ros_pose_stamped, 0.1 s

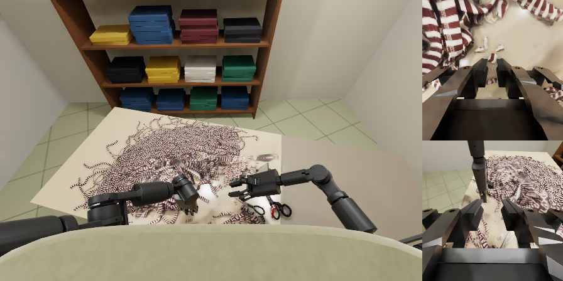R 460 -79 234, 10 79 -60, 99 -13 0, 32. L 436 128 16, -1 -1 -100, -11 -99 1, 16. Base. Camera 120 0 983, 64 2 -77, 0 -100 -2
right_pose: {position: {x: 0.4598, y: -0.0791, z: 0.2340}, orientation: {x: -0.673, y: -0.589, z: -0.335, w: 0.296}}
right_gripper: {position: 0.0320}
left_pose: {position: {x: 0.4358, y: 0.1283, z: 0.0159}, orientation: {x: 0.998, y: -0.056, z: -0.007, w: 0.003}}
left_gripper: {position: 0.0158}
base: {forward: 0.0000, left: 0.0000, turn_left: 0.000}

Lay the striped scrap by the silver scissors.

right_pose: {position: {x: 0.4598, y: -0.0791, z: 0.2340}, orientation: {x: -0.673, y: -0.589, z: -0.336, w: 0.295}}
right_gripper: {position: 0.0316}
left_pose: {position: {x: 0.4353, y: 0.1301, z: 0.0151}, orientation: {x: 0.998, y: -0.055, z: -0.008, w: 0.002}}
left_gripper: {position: 0.0117}
base: {forward: -0.0002, left: 0.0002, turn_left: 0.000}
